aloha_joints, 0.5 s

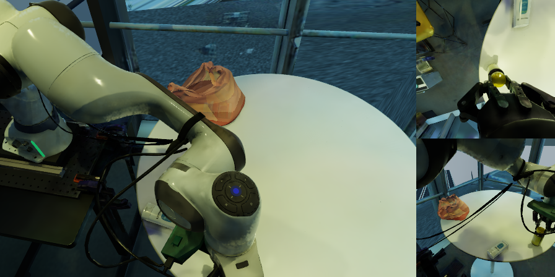R joints -34 44 8 -76 -7 117 -8, 649 -349 101, 0 2 -100, 28 96 2, 41. Camera 655 -604 862, -11 63 -77, 98 18 0
[-0.592, 0.765, 0.131, -1.324, -0.127, 2.051, -0.144, 0.46]

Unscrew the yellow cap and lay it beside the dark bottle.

[-0.639, 0.740, 0.196, -1.338, -0.195, 2.048, -0.555, 0.01]
